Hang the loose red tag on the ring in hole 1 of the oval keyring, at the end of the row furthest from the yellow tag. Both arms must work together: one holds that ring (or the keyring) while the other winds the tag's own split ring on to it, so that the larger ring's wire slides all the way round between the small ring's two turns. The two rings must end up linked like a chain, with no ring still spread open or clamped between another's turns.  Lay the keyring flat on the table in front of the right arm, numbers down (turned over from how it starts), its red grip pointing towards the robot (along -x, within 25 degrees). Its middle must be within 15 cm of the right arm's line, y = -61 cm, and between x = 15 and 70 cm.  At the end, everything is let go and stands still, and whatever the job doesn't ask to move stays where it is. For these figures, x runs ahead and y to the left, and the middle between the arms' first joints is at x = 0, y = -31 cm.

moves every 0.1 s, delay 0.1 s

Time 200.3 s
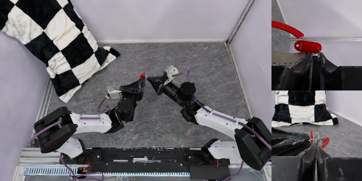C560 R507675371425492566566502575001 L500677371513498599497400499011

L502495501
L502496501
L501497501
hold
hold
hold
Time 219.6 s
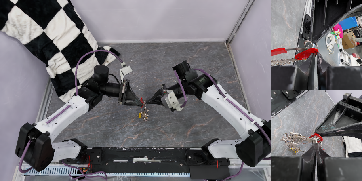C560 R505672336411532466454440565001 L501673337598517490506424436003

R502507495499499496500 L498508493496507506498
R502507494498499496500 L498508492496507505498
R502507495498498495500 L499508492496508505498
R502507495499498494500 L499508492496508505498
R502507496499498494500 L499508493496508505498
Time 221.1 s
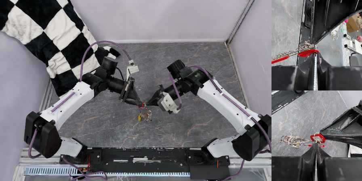C560 R505674335417543463444442558001 L501674337593528476504428431003

R502502498 L500504493494503502498
R501502498 L500504494494503502498
L500504494495502501498
L499503495496501501498
L498502496497501501498
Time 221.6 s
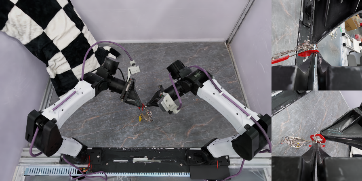C560 R505674334418543462443443559001 L501674336592528474503426433003

L498502496497501501498
L499502496
L499502497
L500502498
L500502499
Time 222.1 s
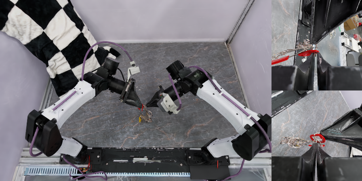C560 R505674333418543461442443558001 L501674335592528473503425434003

hold
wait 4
L500501499
R501501501500500499500 L500502499501501500498
L500503498501502501498
R501501501501500498500 L500503497501502502498
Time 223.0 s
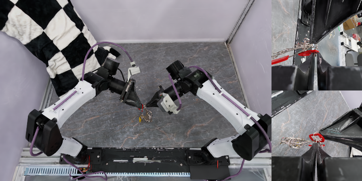C560 R505674333418543461442443558001 L501675335592528472503425434003

R500501501501499497500 L501503497501503502498
R500501501502499497500 L501502497502503502498
R499500501503499497500 L501501497502503503498
R499499502505499497500 L500500497502503503498
R499498502506498497500 L500499497503503503498
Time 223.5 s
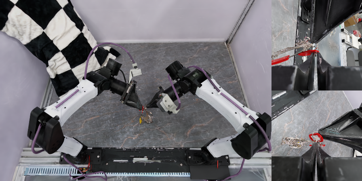C560 R505676333420544460440446559001 L501677334590530469502425434003

R499499503506498496500 L500500498503504503498
R499499504506498496500 L500501498503504504498
R499500504506498495500 L501501499503504504498
R498499504506499496500 L501501499503503503498
R497498503506499497500 L501500499503502503498
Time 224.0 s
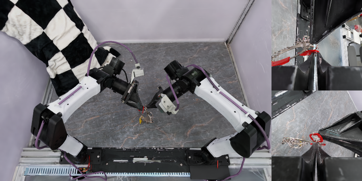C560 R505676332423548459437448557001 L502677334588532465499426432003

R497498504505499499500 L500500499502501503498
R497497504505499499500 L500499500502501502498
R498496505505499500500 L500499501502500502498
R498496505505500500500
R498497504504500500500
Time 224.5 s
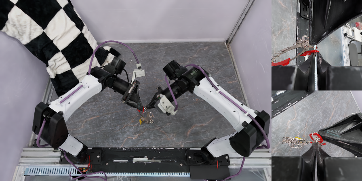C560 R505676332424551460436448556001 L502677334587533463498428431003

R498498503503500501500
R498498503
R498498503
R498498503
R498498503
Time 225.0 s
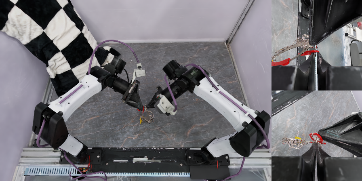C560 R505676333424552460435448555001 L502677334587534464499428430003

R498498502
R498498502
R498498502
R499498502
R499498502
hold
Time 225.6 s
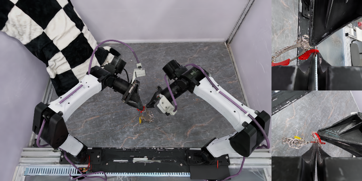C560 R505676333424552461435447555001 L502677334587535464500428430003

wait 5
R500500501501500499500 L499501499500501501498
L499502498501502501498
R500501500502499497500 L499502498501504502498
R500503500502499495500 L499504497501505502498
R501504500503499494500 L499506497501506503498
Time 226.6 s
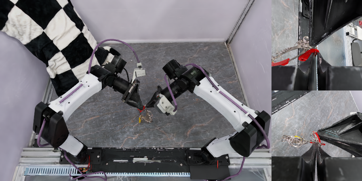C560 R505675333424552461435446554001 L502677334586535463499430429003

R501505499502498494500 L499507495501506503498
R501505498502498494500 L500507495502506504498
R501505498502498493500 L499507495502506504498
R501505498503498493500 L499507495503507504498
R501505499503498493500 L499507496503507504498
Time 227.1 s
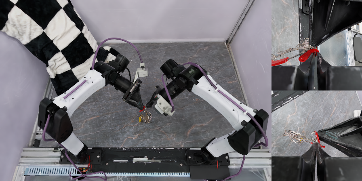C560 R504676333428558461431449552001 L503677334583538459495431427003

R500505499503499494500 L500507496503507505498
R500505499503499494500 L500507496502506505498
R499504499502499496500 L500506496502505504498
R499503499501499497500 L500504497501504503498
R499502499 L500503497501503503498
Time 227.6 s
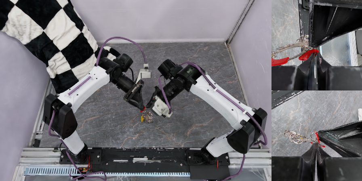C560 R505677333432563462428451549001 L503678334579542455493433426003

R499502499 L500503498
R499502499 L500504497
R499502499 L500503497
L500503498
L501502498
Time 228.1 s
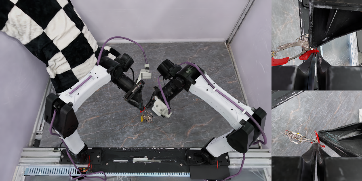C560 R504677333433564462427452549001 L503679334577544454493434425003

L501502499
hold
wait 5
L499500501
L498499502
L498499502500500500514
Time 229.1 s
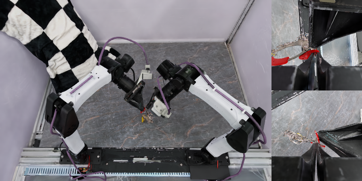C560 R504678333434564462427453549001 L503679333577544453493434426003

L498499502500499500510
L498499502500499499508
R499498498 L500499505502499498500
R500498496 L501499507503499497500
R500498496 L501499507503499497500
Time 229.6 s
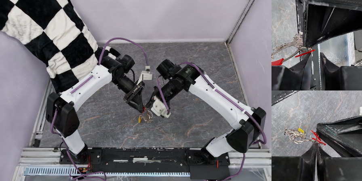C560 R504678334433565464427452548001 L502679332575544451494431428013

R500498496 L497498509503499497500
R500499496 L493496510503499497500
R500499496 L488495512503499497500
R500499496 L486494511502499498500
R503501494497499499500 L486494511
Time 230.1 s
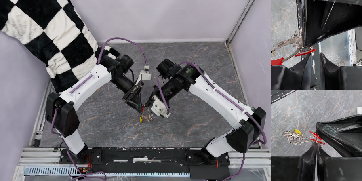C560 R503677335432565465428449547001 L501679333575545452493432427013

R504503491495499498500 L487495511
R505505490495499498500 L489495511502499497500
R505505491495499497500 L489495511502498497500
R505505492496499497500 L490495511502498497500
R504505494497500498500 L490495511502498497500
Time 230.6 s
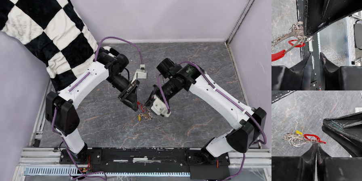C560 R503676334432564464428449547001 L496678333575545451493432427013

R503504496 L492495511502498497500
R501503498 L495496510502499497500
R501503498 L498497509502499497500
R501501499 L499497509502498497500
L499497509502498497500
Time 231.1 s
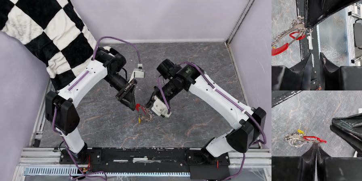C560 R504677333433564463427451548001 L494678334575544451492432427013

L499497509502498497500
L500497508502498498500
L500498506
L501499503
L501500502
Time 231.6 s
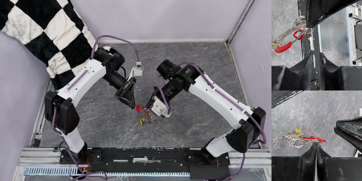C560 R504678333433564462427452549001 L494677335576544452492433426013

L501501502
hold
hold
hold
hold
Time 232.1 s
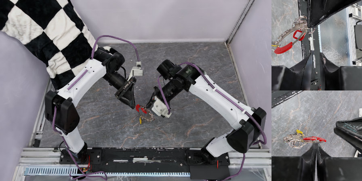C560 R504678333433564463427452548001 L494677336576544452492433426013

hold
hold
hold
hold
hold
